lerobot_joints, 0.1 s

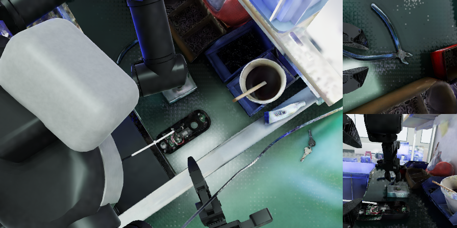R joints 34 -41 -19 -118 -97 66 20, 230 -141 178, 26 92 -29, 5 -31 -95, 92. L joints -88 9 -134 -104 -114 -79 0, 331 216 16, 17 47 -87, 95 -32 1, 34. Camera 132 -191 1111, 13 19 -97, 83 -56 0
{"right_j1.pos": 34.3, "right_j2.pos": -40.6, "right_j3.pos": -18.8, "right_j4.pos": -117.8, "right_j5.pos": -97.2, "right_j6.pos": 66.5, "right_j7.pos": 20.3, "right_grip.pos": 100, "left_j1.pos": -87.7, "left_j2.pos": 9.3, "left_j3.pos": -133.9, "left_j4.pos": -104.4, "left_j5.pos": -113.5, "left_j6.pos": -79.3, "left_j7.pos": -0.3, "left_grip.pos": 37}

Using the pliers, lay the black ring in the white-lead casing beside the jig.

{"right_j1.pos": 34.3, "right_j2.pos": -40.6, "right_j3.pos": -18.8, "right_j4.pos": -117.8, "right_j5.pos": -97.2, "right_j6.pos": 66.5, "right_j7.pos": 20.3, "right_grip.pos": 100, "left_j1.pos": -88.2, "left_j2.pos": 9.1, "left_j3.pos": -134.4, "left_j4.pos": -104.5, "left_j5.pos": -113.7, "left_j6.pos": -78.7, "left_j7.pos": 0.6, "left_grip.pos": 39}
